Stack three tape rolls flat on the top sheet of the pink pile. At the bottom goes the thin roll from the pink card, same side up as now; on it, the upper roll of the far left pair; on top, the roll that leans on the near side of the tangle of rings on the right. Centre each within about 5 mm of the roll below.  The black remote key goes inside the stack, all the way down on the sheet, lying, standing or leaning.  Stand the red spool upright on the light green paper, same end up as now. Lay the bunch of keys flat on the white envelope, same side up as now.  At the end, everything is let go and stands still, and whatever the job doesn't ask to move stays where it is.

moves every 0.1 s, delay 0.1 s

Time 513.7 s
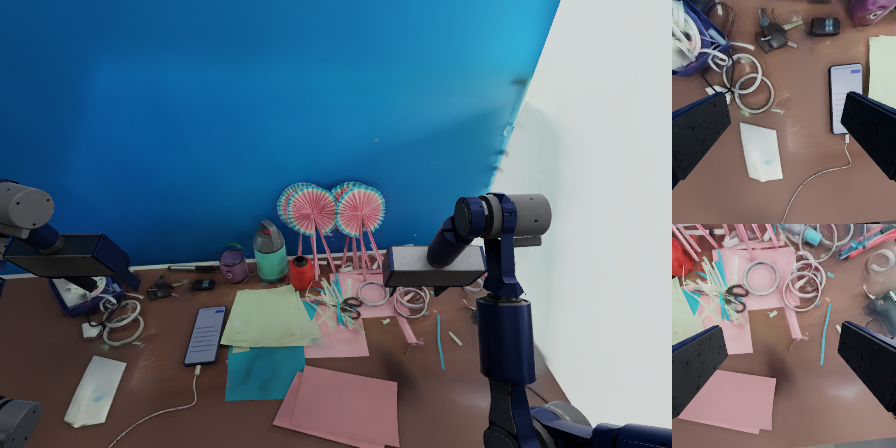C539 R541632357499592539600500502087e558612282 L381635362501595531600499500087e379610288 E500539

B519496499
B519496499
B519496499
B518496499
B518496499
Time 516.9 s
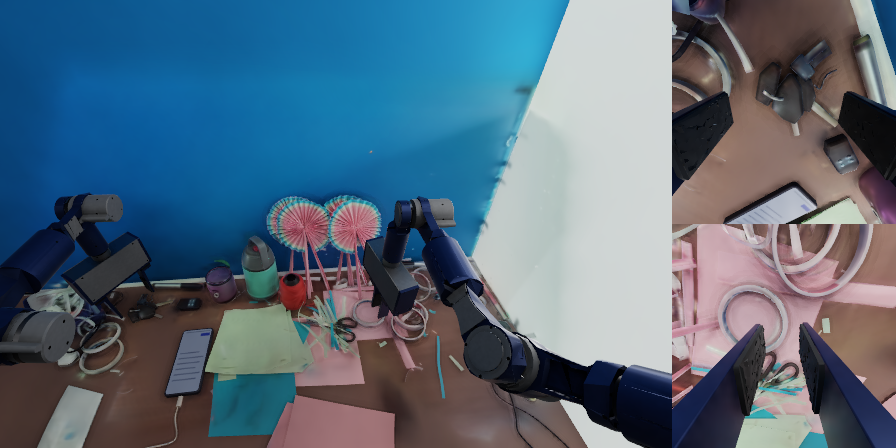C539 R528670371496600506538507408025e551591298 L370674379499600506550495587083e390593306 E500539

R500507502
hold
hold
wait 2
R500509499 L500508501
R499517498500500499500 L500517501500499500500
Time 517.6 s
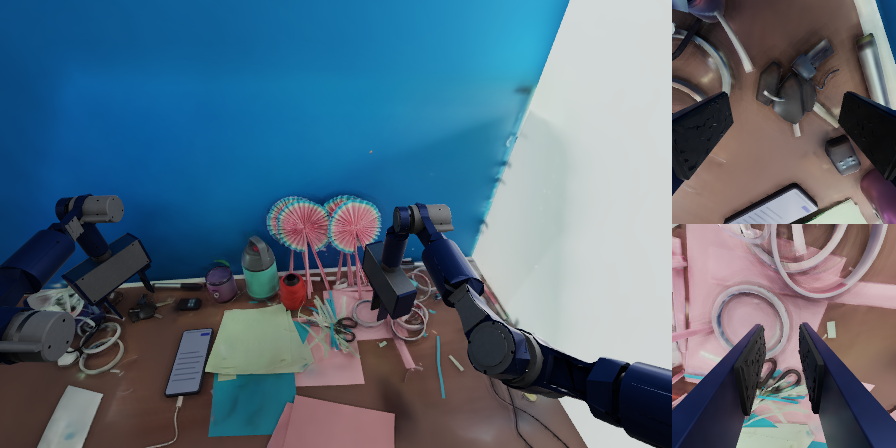C539 R528673372496600506538507408025e552591299 L370674380499600506550495587083e390592307 E500539

R499521498 L499520502
R499522499 L499521502
R500519501e513486514 L499516503e501485507
R500515501e508497510 L500512502e500504502
R500508501500500499476e504497507 L498509500500499501460e505512499
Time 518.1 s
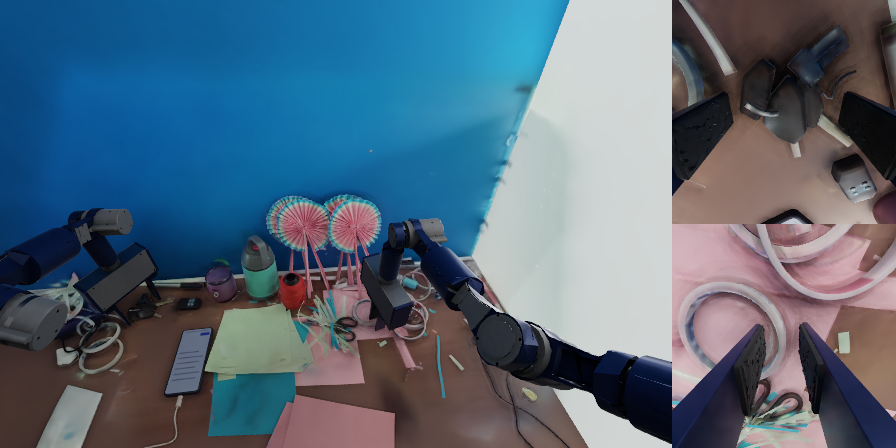C539 R528683371497600506538507408025e555590301 L371683381499600507549495587083e390584310 E500539

R500503500500500499476e502493505 L499504500500499501460e506508499
R500500501500499500493 L500500500500500500460e505504499
R500500500500499500493e501495503 L501501499500500499460e505504499
R500500500500500500493 L500502499500500500460e505504499
Re500496502 L500501500500500500460
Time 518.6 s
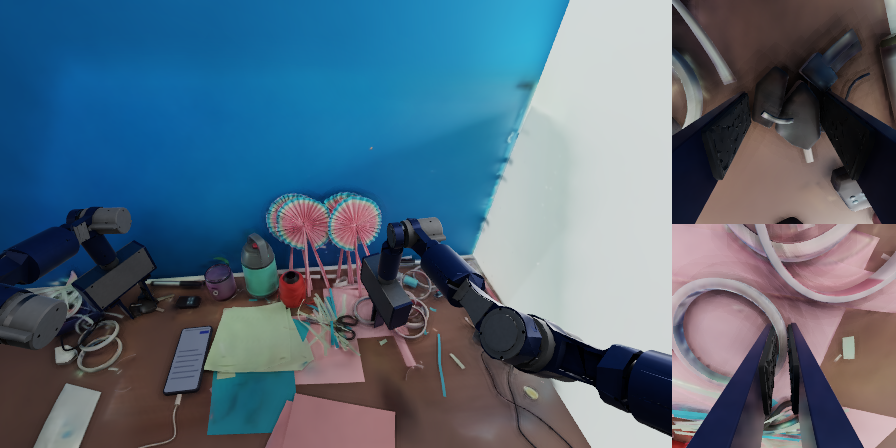C538 R528677373498600506537506407008e557583304 L370676384498600507549495587054e390579312 E500539

L500501499500500500460
hold
hold
hold
hold
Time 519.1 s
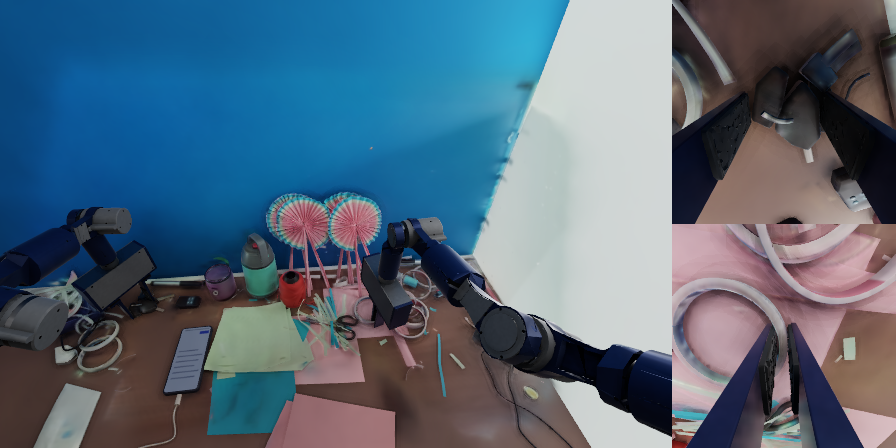C538 R528677373497600506537506407008e557583304 L370676384498600507549495587054e390580312 E500539

Le504498501
Le504497502
hold
hold
hold
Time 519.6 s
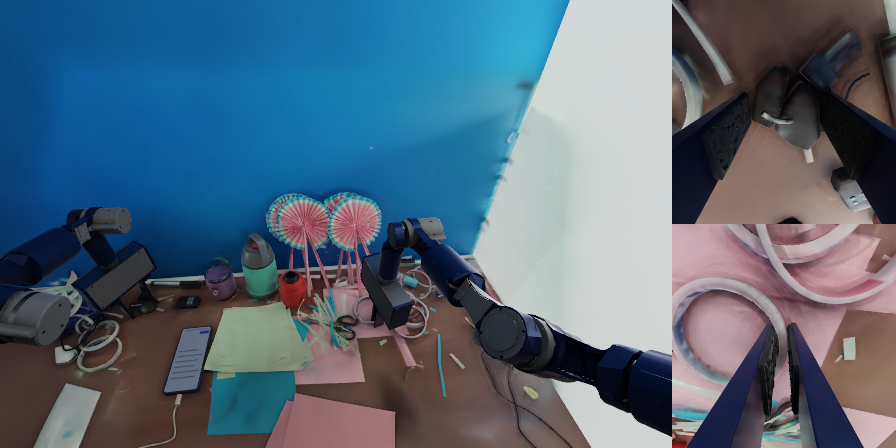C538 R528677373497600506537506407008e556584303 L370676384498600508549494587053e391581311 E500539

R501493500 L500493499
R501485500 L500485499
R497470492500499500493 L506482489e500546478
R495458485500498500493 L512482477
R489469468499485500493 L520494457
R487484456499473499493 L527499449
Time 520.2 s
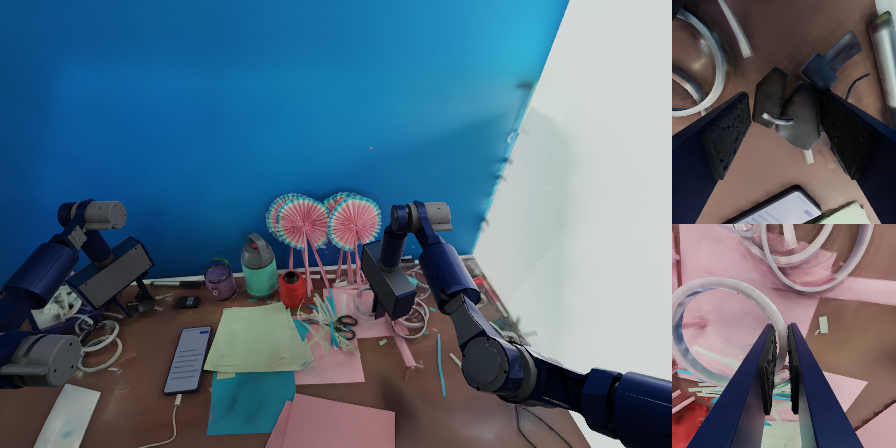C538 R527663369497600506543507410008e550589296 L375668377498600508549494587053e392597302 E500539

R484495445498470498493 L524504440
R483499442498470499493 L518503439
R483501440499470499493 L504504438499498500490
R483501440499470499493 L493504439499496500490
R483500439498470499493 L482504442500494500490
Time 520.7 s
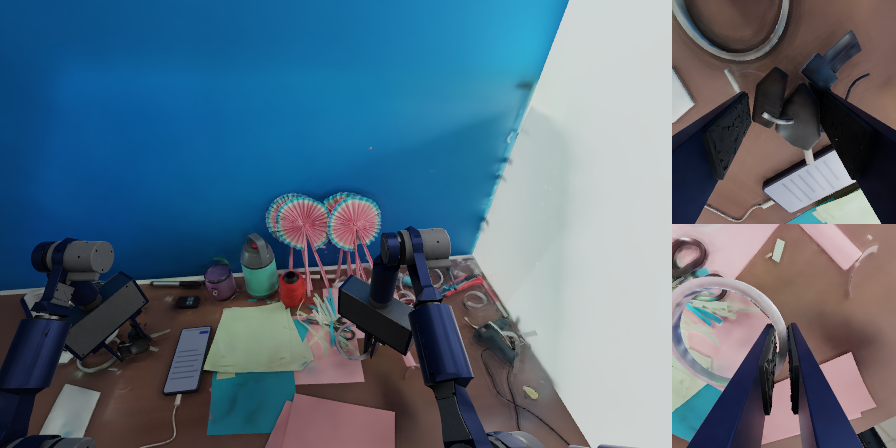C538 R520660340498600503585503447008e543605275 L382668347498600507547494588053e398621280 E500539

R484500440499470498493 L477504445500492500490
R485503444499471498493 L472503448499492500490
R486505447499471499493 L469503450499492500490
R491517464499482499493 L472503457500493500490
R496528480499493499493 L475503463500495500490
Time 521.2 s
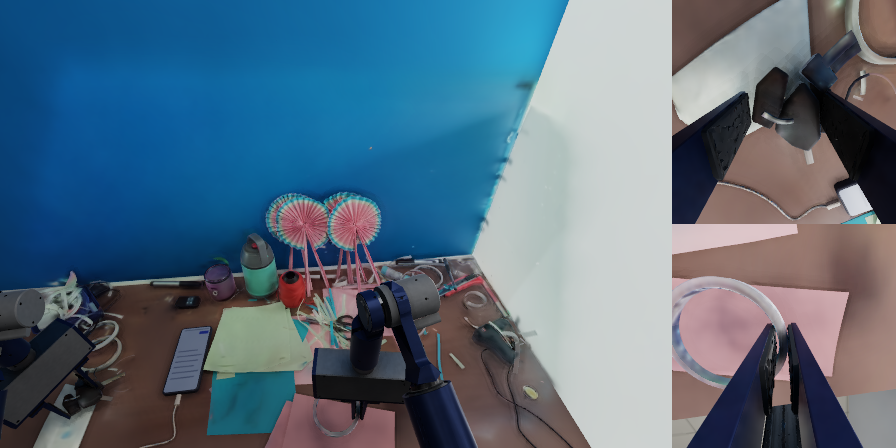C538 R511662311499600500600501497008e546615259 L369670320498600507534495594053e396629261 E500539

R499524492 L483502476500497500490
R500516498 L489501485
R500508500 L495501493
R500502499 L498500498
hold
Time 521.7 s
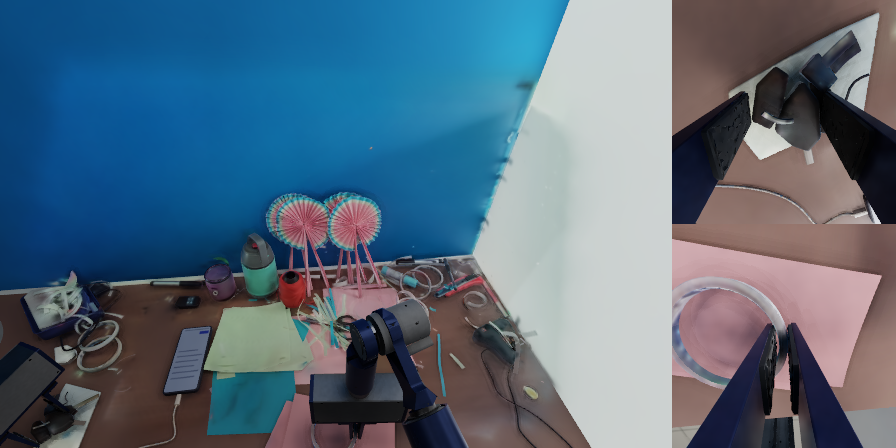C538 R511670308500600499600500501008e548618254 L363671310498600507531495595053e394631253 E500539

hold
R498508498499500502493 L501506502500499500490
R497515496498500503493 L501512503
R499515497 L501512501
R500512498 L500511500
R500507499 L500507500
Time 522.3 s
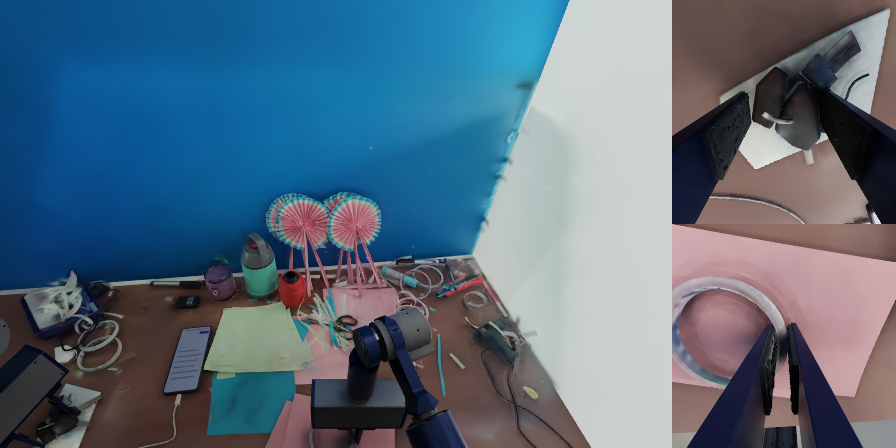C538 R510675306497600498600503501008e549619253 L362675311497600507530494595053e395631252 E500539

R500502500 L500502500
hold
hold
R500500500500500500514 L500500500500499501514
R500500500500500500513 L500499500500499501511
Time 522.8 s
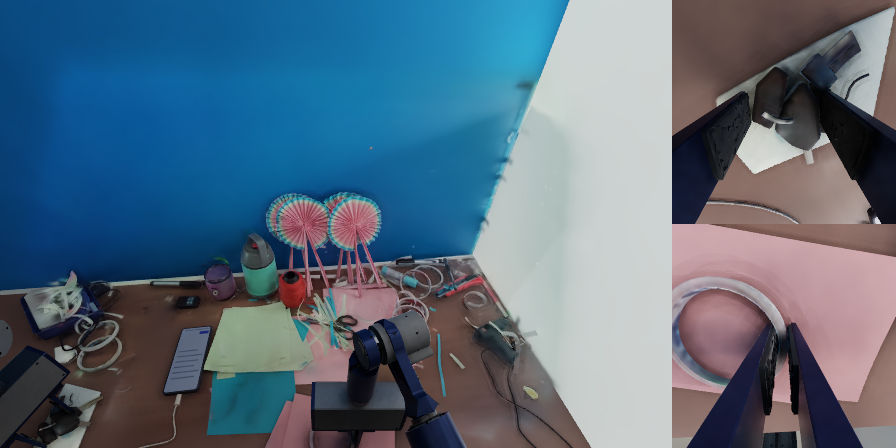C538 R510676306497600497600503501011e550619253 L362675311497600507530494595055e395631252 E500539

R500500500500500500506 L500500499500500500506
hold
R500491500 L500492500
R500482500 L500484500
R504466508501499500500 L499466506
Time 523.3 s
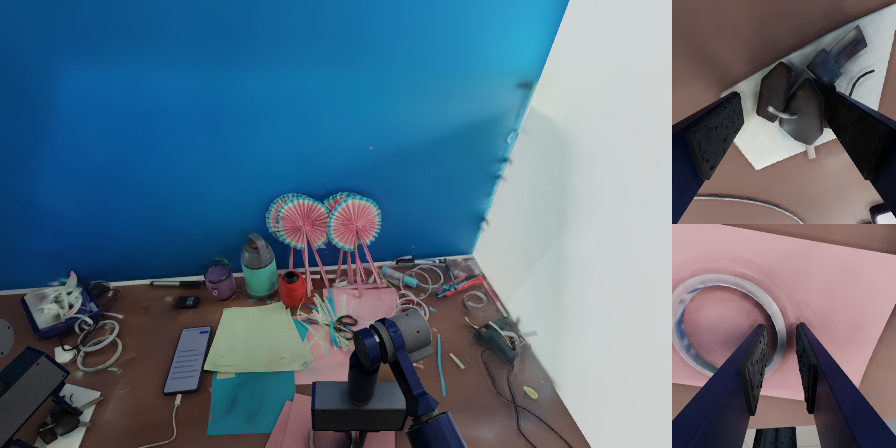C538 R510674306497600497600503501021e550619254 L363674310497600506530495595065e395631253 E500539

R510453515501498499500 L499452511500501500500
R522464533504496497500 L499464518500515499493
R532480548506493495500 L499481521499528498493
R538489553506492494500 L499491525499532498491
R538491554505492495500 L499495530499532498493
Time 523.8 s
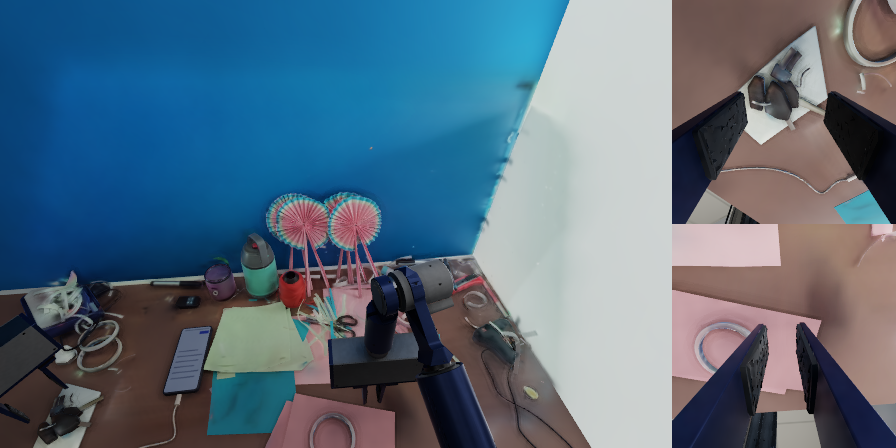C538 R521658322502600503600497510021e551615267 L362658318501600506554495584058e386625265 E500539

R539493554505492495500 L498497531499531497491
R538492554506493495500 L498496531499531497493
R538492554506493495500 L498496531499532498491
R538492554506492494500 L498496532499532498493
R539492553506492494500 L498496532499531498491
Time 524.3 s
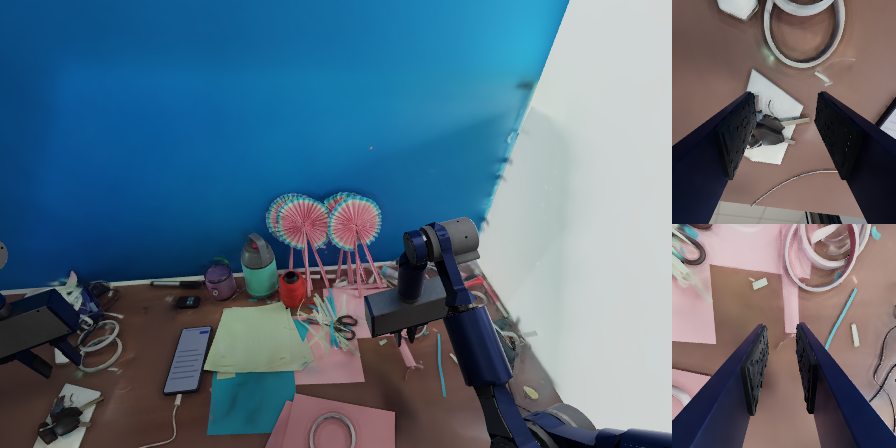C538 R541655350511598514596486524021e562611284 L362657335508600501592493537044e373614276 E500539

R539493553506493495500 L498495532499531498493
R531507542504495496500 L498495531499531497491
R523520532503497497500e509497507 L498495532499531497493
R512520517 L499497530499531498491
R505515507 L499499528500531498493
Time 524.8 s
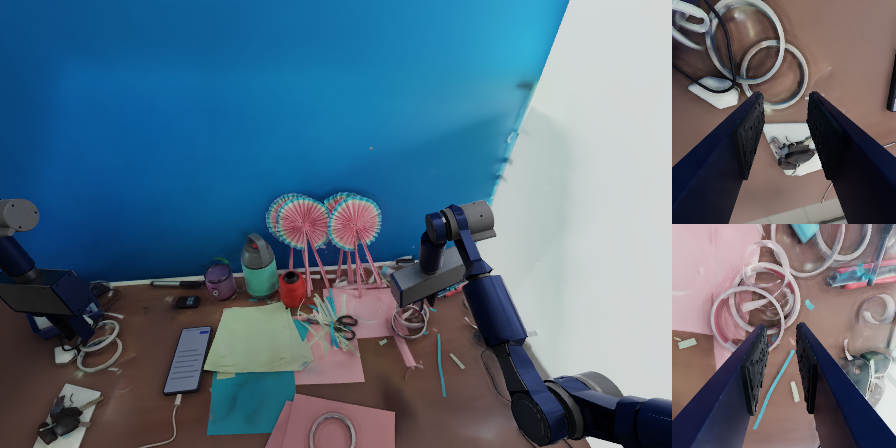C538 R556658372516596523592477532021e571607293 L362656352511599492597488478030e366598289 E500539

R502509501 L500510521500522498495
R500503500 L502519515500513499500
L503519506500506500500
L502514501
L501508499
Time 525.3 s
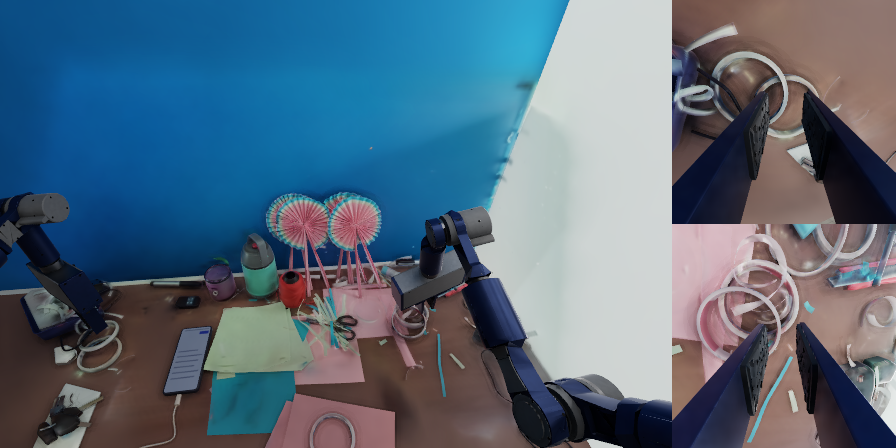C538 R557661373516596523592477532021e571608293 L362662360510599489586486451024e369589298 E500539

L500503500
hold
hold
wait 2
R501505500499499504500 L501508499
R501509501499499508500 L503515498
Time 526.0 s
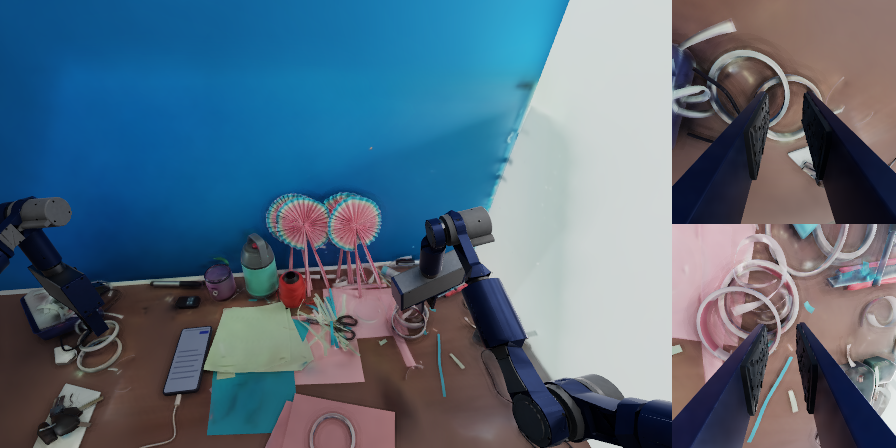C538 R557661373515596523592478532021e572608293 L362664360510599490586486451024e369590298 E500539

R503515502498500513500 L503520497500500499500
R502520502498499517500 L502522497
R503520503499500510500 L501518497
R502518502 L502514498
R500513502 L501508499
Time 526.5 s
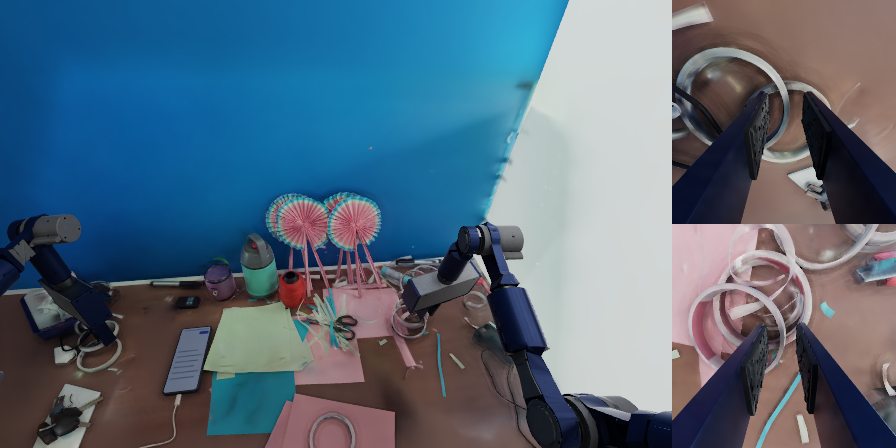C538 R558670374496598521594497534021e576612291 L364673359511599490586486451024e371594296 E500539

R500510502 L500502500
R500506501500500500480 L500500500501500500476
R500502500500500500480 L500500500501500500476
R500500500500500500495 L500501499500500500493
R500500500500500500495 L500500500500500500493
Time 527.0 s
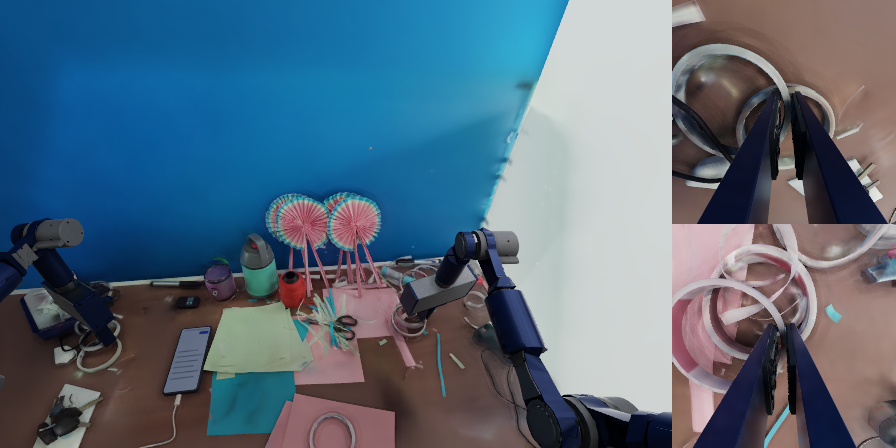C538 R558673375496598521594497534006e576612291 L364675358510599490586486450007e371595296 E500539

R500500500500500500495 L500500500500500500493
hold
hold
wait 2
L506498500
L513495500
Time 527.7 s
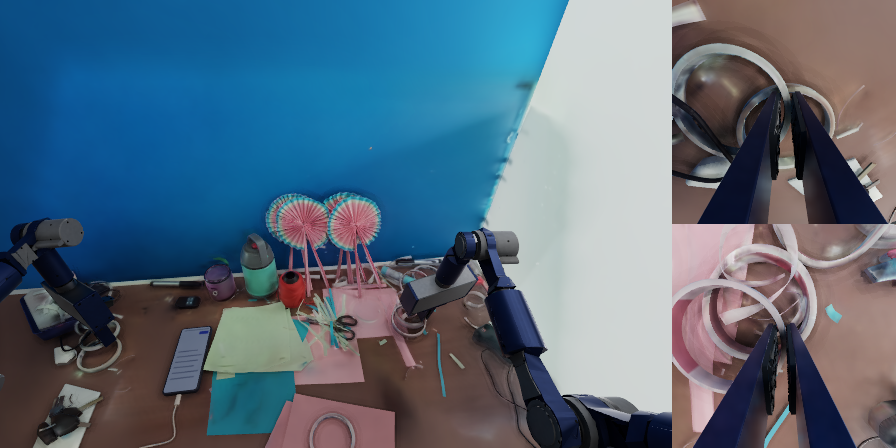C538 R558673375496598521594497534006e576612291 L364675358510599490586486451007e371595296 E500539

L525493498
L533493496
L538482490
L540470485
L544468481
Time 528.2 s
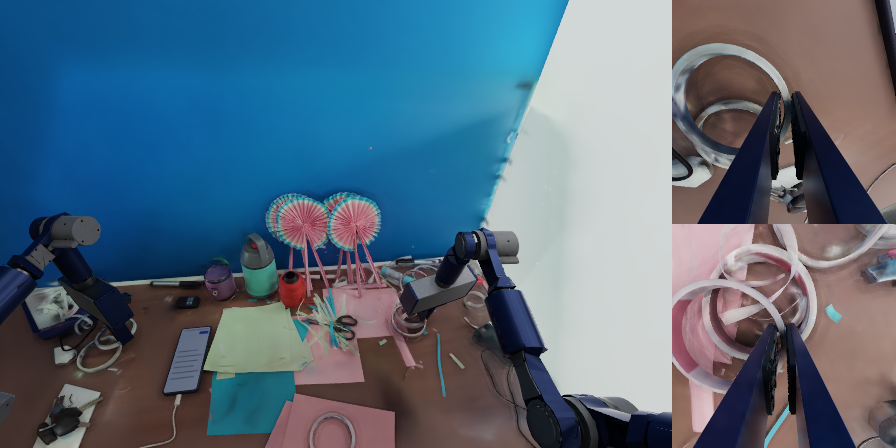C538 R558673375496598521594497534006e576612291 L380667356510599490586486451007e374601293 E500539

L548471478
L552481476501502501494
L555489476502503501494
L557496475501503501494
L557499476501504501494
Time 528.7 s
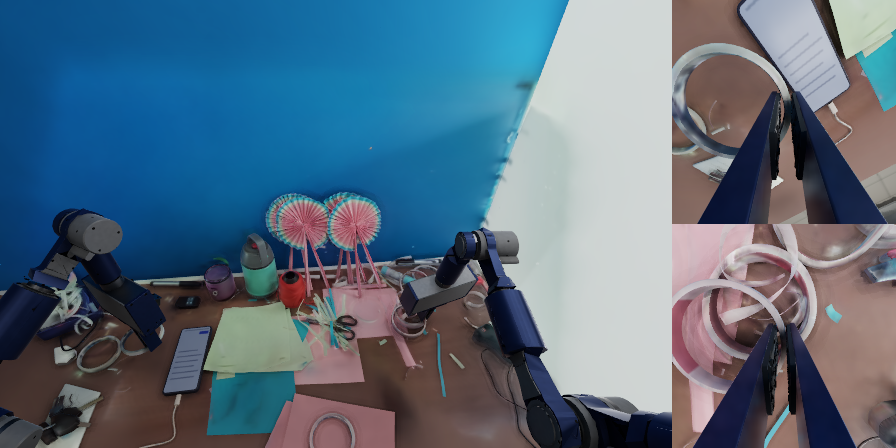C538 R558673375496598521594497534006e576612291 L406656344509599492585488449007e384610289 E500539

L557500476501504501494
L557501476502503501494
L558501475502503501494
L558500475501503501494
L558499476501503501494
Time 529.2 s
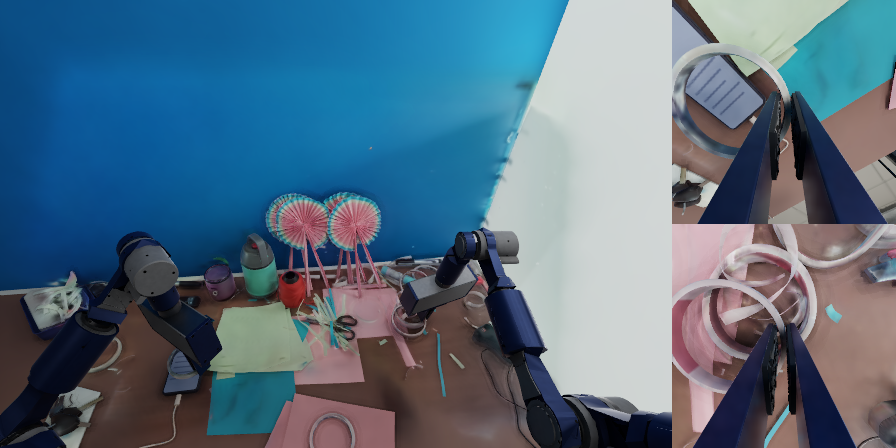C538 R558673375496598521594497534006e576612291 L437656331506600494583492445007e401618286 E500539

L557500476502503501494
L558500476502503501494e544505491
L558500476502503501494e546503490
L558499476501503501494
L558499476501503501494
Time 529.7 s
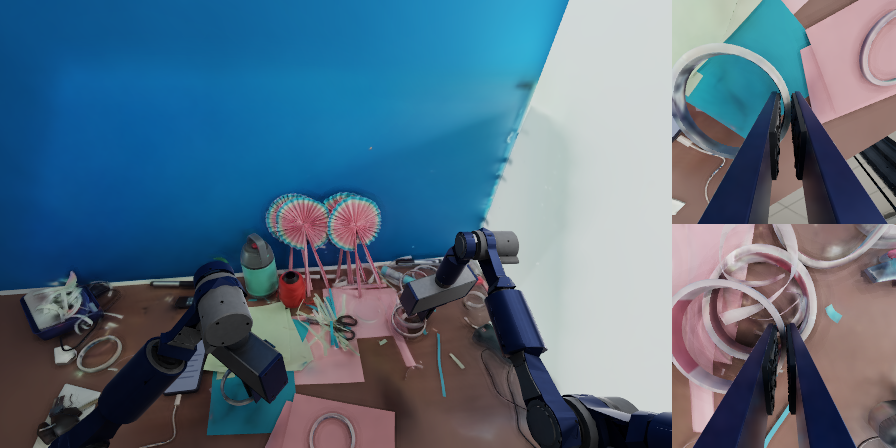C538 R558673375496598521594497534006e576612291 L467656319503600497580495440007e423620282 E500539

L558499476502503501494
L558499476502503501494
L556501477502503501494e547492479
L555502477502502501494e547490476
L540514483
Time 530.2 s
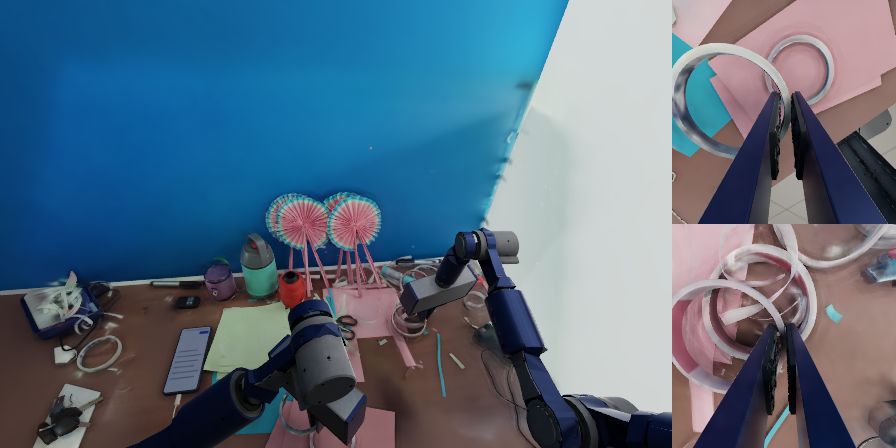C538 R558673375496598521594497534006e576612291 L497657306500600500577499437007e444617276 E500539

L525526491
L510524496
L503516498e507505481
L501508500e508504483
L501502498
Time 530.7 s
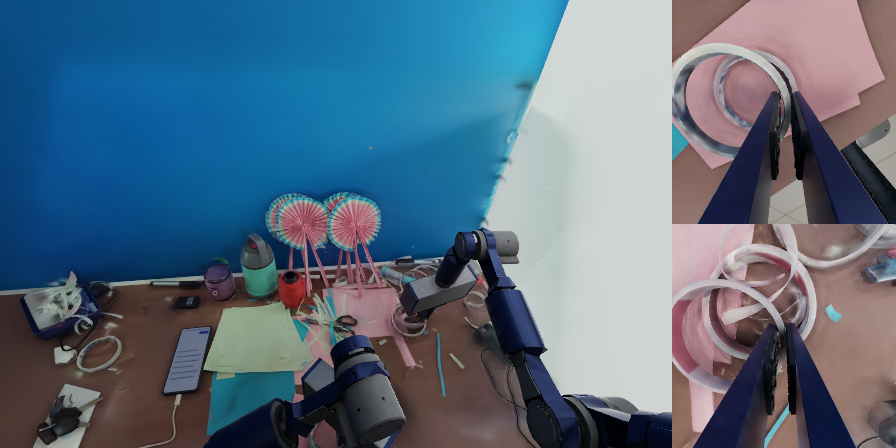C538 R558673375496598521594497534006e576612291 L506666302500600500577500436007e450617269 E500539

hold
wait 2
L501505500501501500494
L502509499
L503512499501500500494
L503514498502500500494e507503481
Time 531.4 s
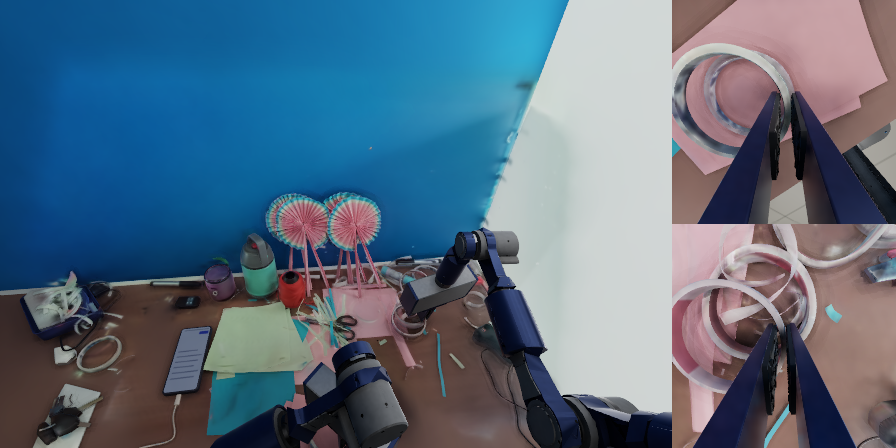C538 R558673375496598521594497534006e576612291 L507668302501600501576500436007e451618267 E500539

L501511499e510503478
L501508498
L501504499
hold
hold
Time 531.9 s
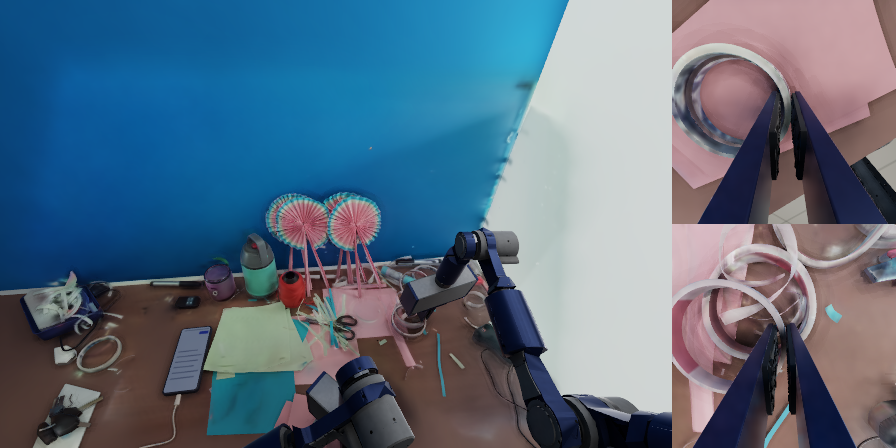C538 R558673375496598521594497534006e576612291 L508673302500600503576502435007e453619261 E500539

hold
L500500500500500500514
L500500500500500500514
L500500500500500500506
hold
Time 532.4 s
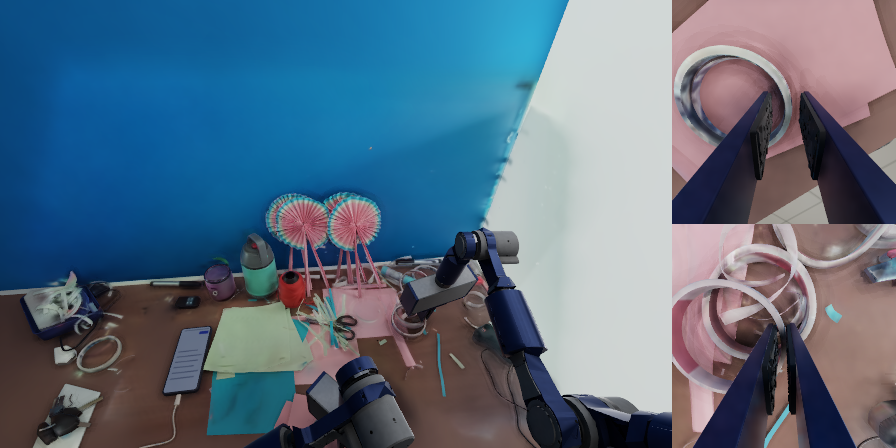C538 R558673375496598521594497534006e576612291 L508673302500600503576502435020e453619261 E500539

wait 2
L500491500
L500482500
R500492499 L494471514502497499507
R501485497 L488462527505494497507e509493500
R497471489 L481467542508490494517e503498501
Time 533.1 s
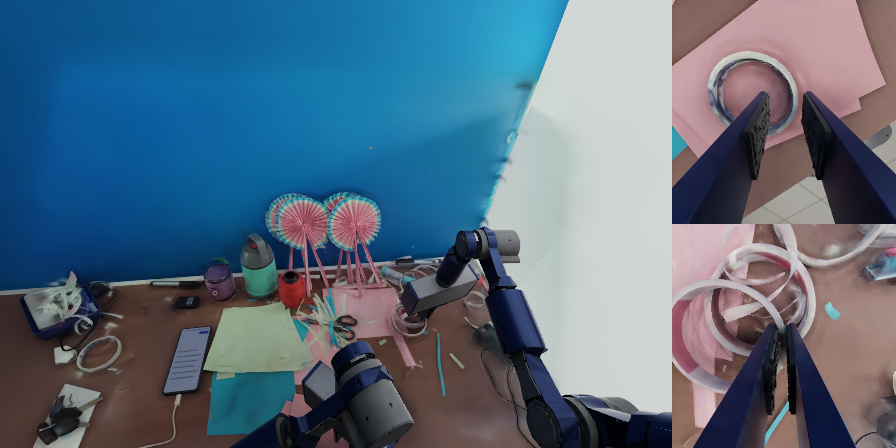C538 R558671374496598520594497534006e576612291 L506664305501600505578502437025e454618263 E500539

R494459482 L476476551510486493514
R481468469498500500495 L473480556511486493518
R470482458496500500495 L473481556510487493514
R463493452495499500495 L471484557512488493515
R463497452495499499495 L471486558514489494511
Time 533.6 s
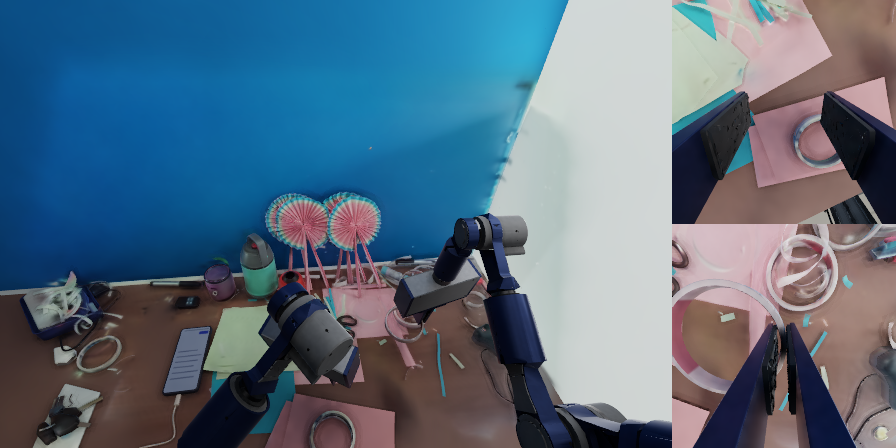C538 R549657359496598517594498534006e571613287 L493651332511596524591500458057e450618268 E500539

R462499452495500499495 L469489558515491495512
R462498453496500499495 L469491558516492495509
R462498452496499500495 L469494557516491495511e479509502
R462498452495499500495 L469495557516491495509e480508501
R463499452495500499495 L475500550513493496508
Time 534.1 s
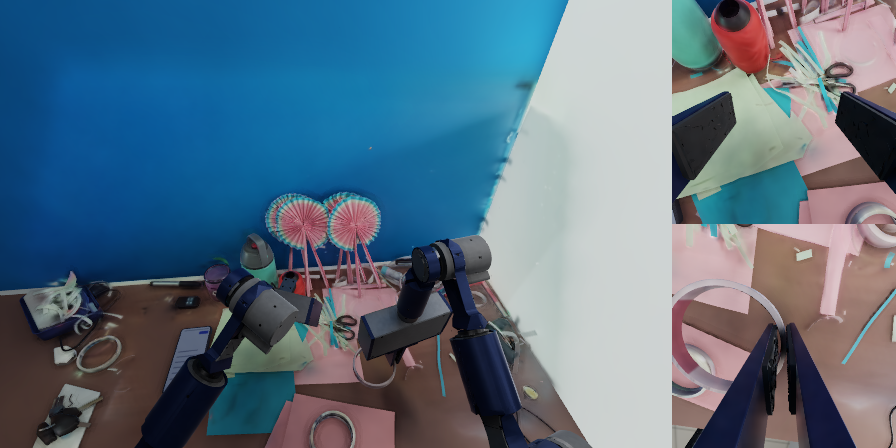C538 R529656334497600508594500535006e560616275 L477646363514584552596500474079e438622272 E500539

R462498452496500499495 L480505543510495497505
R463500453495500500495 L490507528506497499500
R464501454495499500495 L496508515
R476515470497499499495 L500505507
R487528485 L500501502
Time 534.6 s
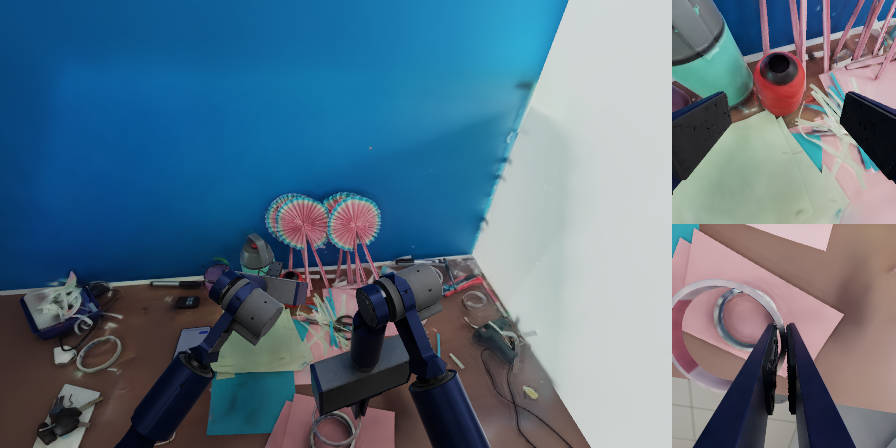C538 R510656310498600500594501535006e550616264 L470649379513576564598500480085e432623273 E500539

R496524494
R500516498
R500508500
R500502500
hold
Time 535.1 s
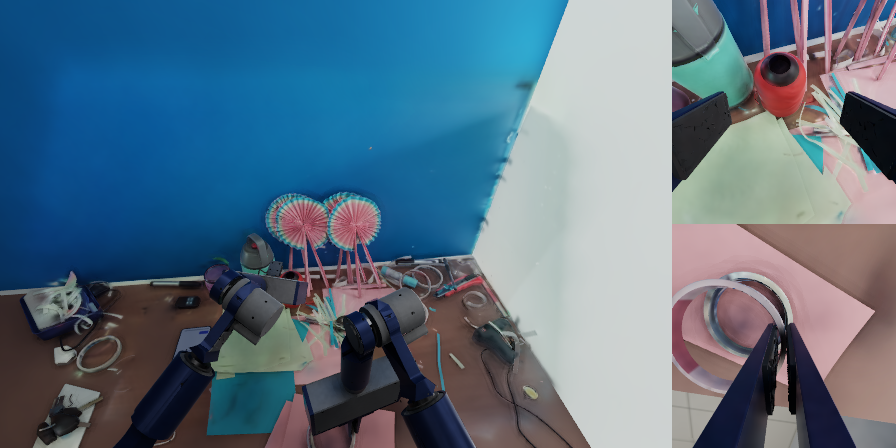C538 R509665308499600500594501535006e551618260 L470649379513576564598500480085e432623274 E500539

hold
R502506504501500501495 L500505507
R504511509502500501495 L500511513
R504513507 L500518520500501499500
R502512503 L501525526
R501506501 L502526526
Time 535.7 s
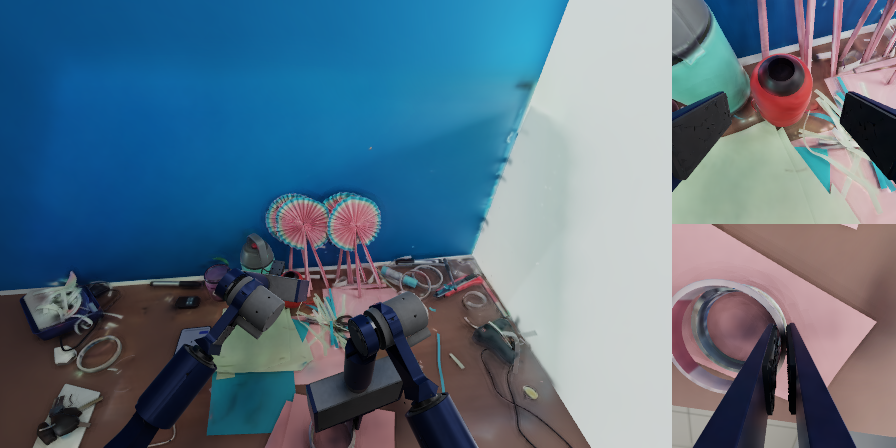C538 R510669310498600502594501534006e552619260 L471655386514576563598499479085e431622276 E500539

L503525523
L503518517
L502512512
L501505506500500500460
L500501501500500500460
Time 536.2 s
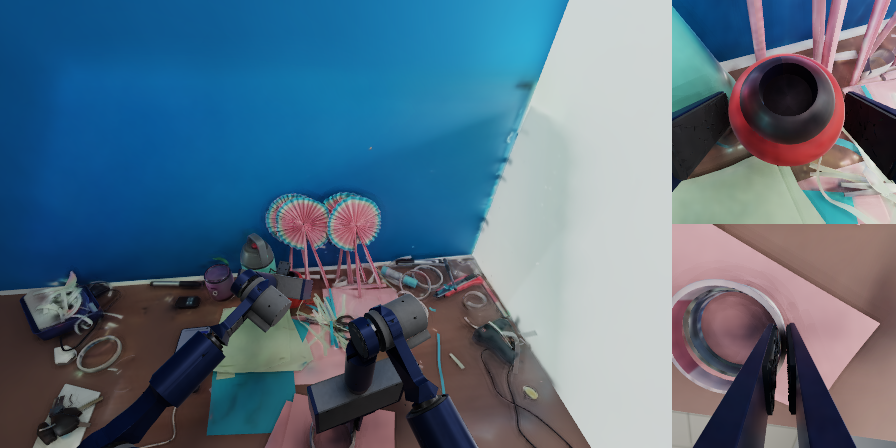C538 R510670310498600501594501534006e553619259 L472665395514576563598500479078e431618282 E500539

L500499500500500500460
L500500500500500500460
L500500500500500500460
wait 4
R500502500 L500493499
R500504500 L500485498
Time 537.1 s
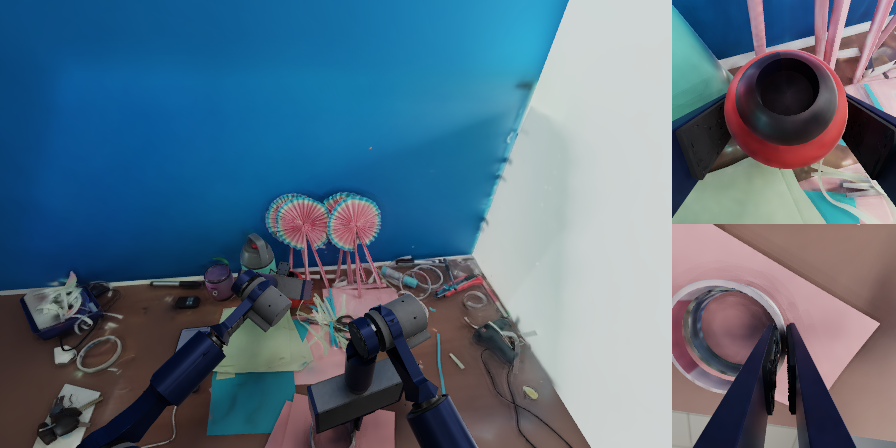C538 R510670310498600501594501534006e553619259 L472665395514577563598500479071e430619282 E500539

R500503500 L495477490
L490472482
R500500499501500500514 L483484472
R500500499501500500513 L478496467
R500500500500500500506 L475503464
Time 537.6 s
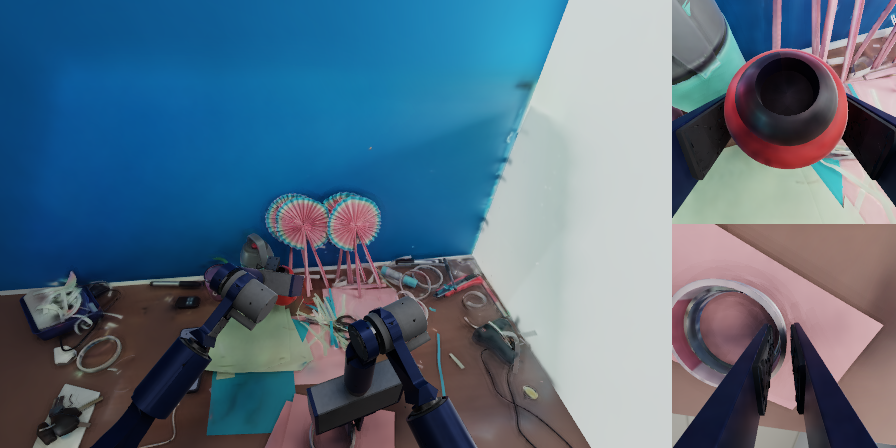C538 R510671310498600502594501535015e553620259 L466655386514576563598499480071e428622276 E500539

L475502464
R500491500 L476503464
R500482500 L476503466
R514468502500500501510 L482510474
R528457504500500501510 L488516482
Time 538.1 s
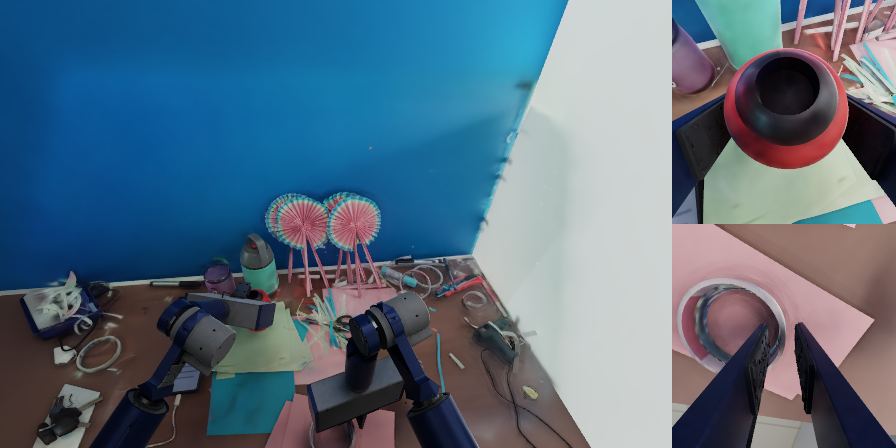C538 R511665310498600501594502535022e553619260 L453655369514576563598499480071e421631262 E500539

R548469508501501500524 L494518491
R563485510501500500521 L498517498
R570491510500500499526 L500513500
R569490510500501499520 L500509500
R559492509500501500520 L500505500
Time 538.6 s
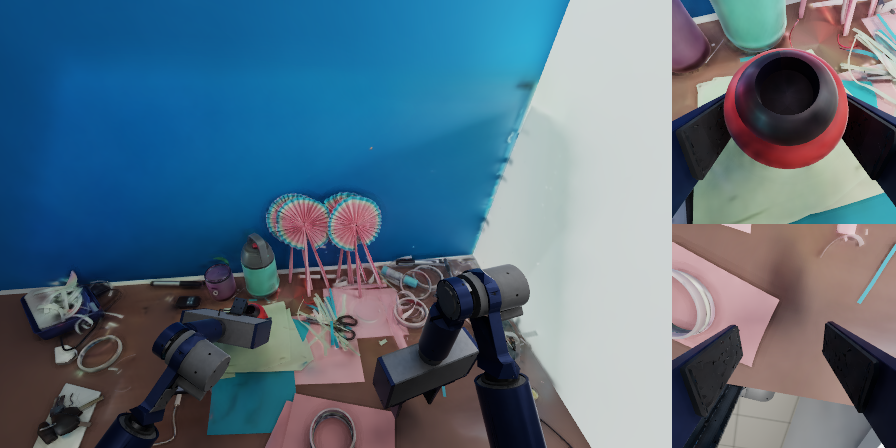C538 R540653314498600502594502535065e565623267 L452663365514576563598499479071e418633255 E500539

R549493507500501500514
R533495505501500500509
R520497504501500500505
R509499501
R503500500
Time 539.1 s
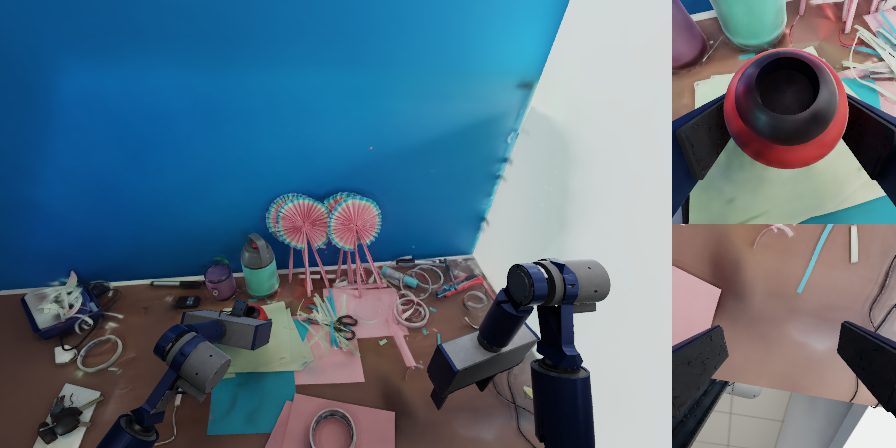C538 R558651317498600502594502534086e577625271 L452664365514576563598499479071e418633255 E500539

hold
hold
L500500500500500500516
L500500500500500500516
L500500500500500500511
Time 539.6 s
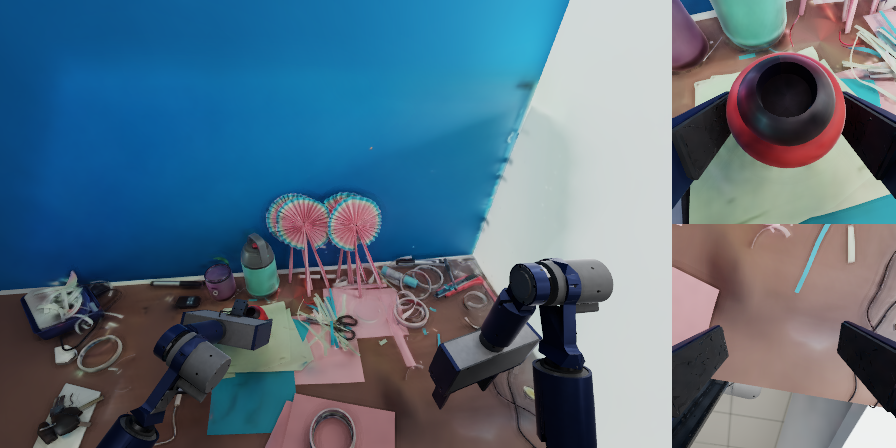C538 R559651317498600502594502534086e577625271 L452664365514576563598499479081e418633255 E500539

hold
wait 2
L499494494
L498487489
L494473478
L491462468
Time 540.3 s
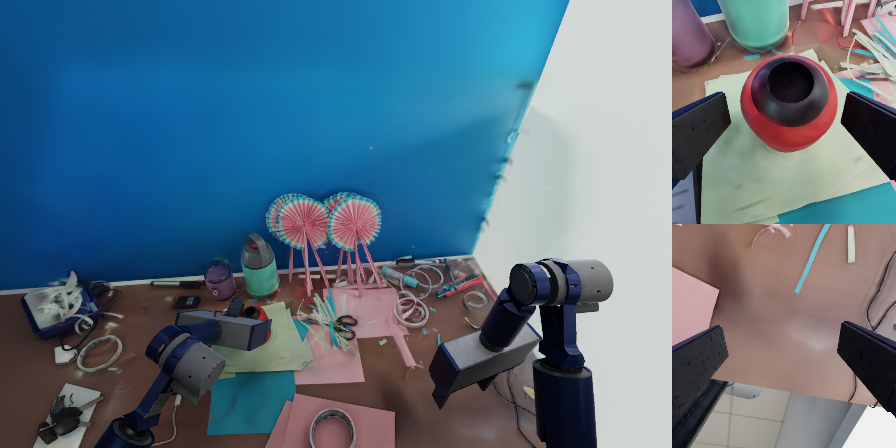C538 R559651317498600502594502534086e577625271 L451659362514576563598499480087e417633255 E500539

L480469474495509502494
L470479484490518505494
L462488499489523506489
L458496507487527506491
L457500517489528508490
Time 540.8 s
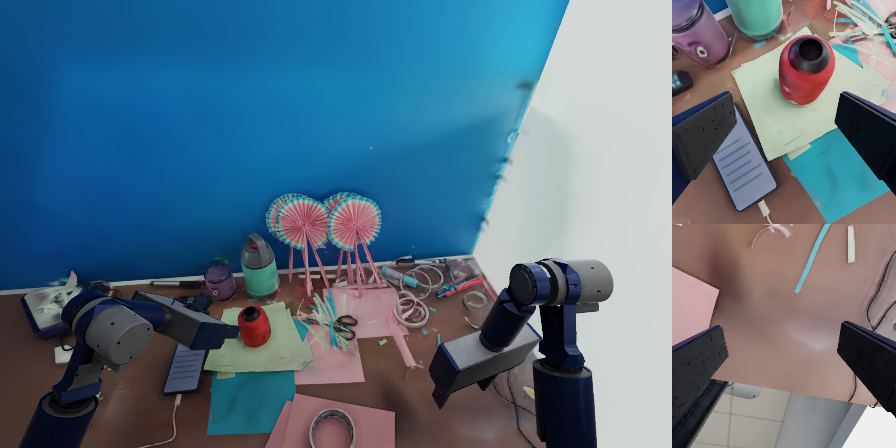C538 R559651317498600502594502534086e577625271 L437649353524586546588501453076e406629266 E500539

L459501525492528510492
L461505532494528511491
L462507538496528512493
L462508542497528512491
L462508542497528511493
